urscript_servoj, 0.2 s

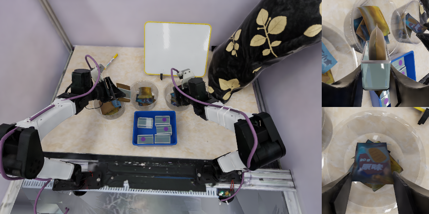R joints 20 83 39 10 -1 -1, 365 -172 93, 76 30 -57, 36 -93 -1, 63. L joints -13 84 50 -4 29 -31, 349 121 146, 56 -63 -54, -19 -73 66, 34. Camera -123 -47 864, 49 -2 -87, -5 -100 0
servoj([0.3451, 1.4517, 0.6852, 0.1696, -0.0150, -0.0170]) # right
rq_move(71) # right
servoj([-0.2341, 1.4641, 0.8738, -0.0626, 0.4982, -0.5381]) # left
rq_move(157) # left

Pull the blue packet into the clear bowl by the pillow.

servoj([0.3450, 1.4516, 0.6860, 0.1664, -0.0106, -0.0133]) # right
rq_move(79) # right
servoj([-0.2305, 1.4646, 0.8636, -0.0410, 0.5134, -0.5279]) # left
rq_move(187) # left
